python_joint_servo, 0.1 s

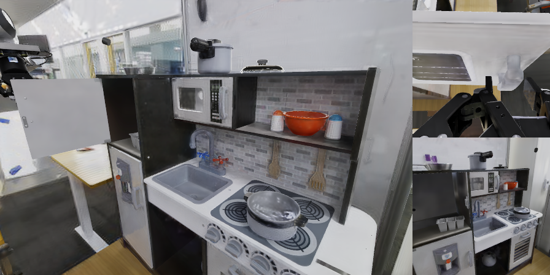R joints 41 42 29 -61 -31 67 -21, 377 470 281, -3 -55 -83, -100 7 -1, 42. Camera 193 -469 360, 76 59 -29, 61 -79 -1
arm.servo_j([0.723, 0.727, 0.500, -1.070, -0.536, 1.168, -0.363])
arm.gripper.move(0.042)

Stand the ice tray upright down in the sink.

arm.servo_j([0.724, 0.715, 0.497, -1.077, -0.526, 1.151, -0.362])
